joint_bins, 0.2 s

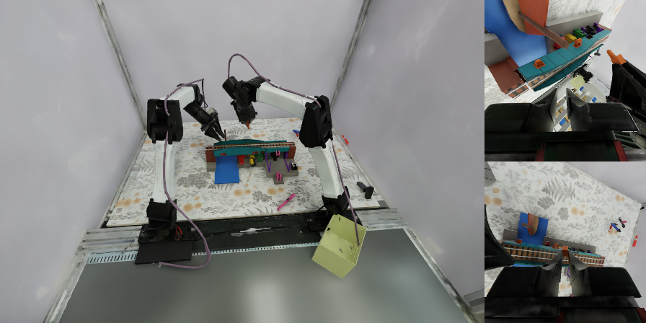R joints 44 122 123 -58 32 16, 408 -13 210, 70 -5 -71, 21 -94 27, 12. L joints -11 130 120 -81 45 -13, 372 106 158, -15 -69 -71, 9 -73 68, 21. Camera -381 67 707, 73 -6 -69, -8 -100 0

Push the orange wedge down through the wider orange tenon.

119 148 162 104 113 148 0 128 128 128 128 128 128 63
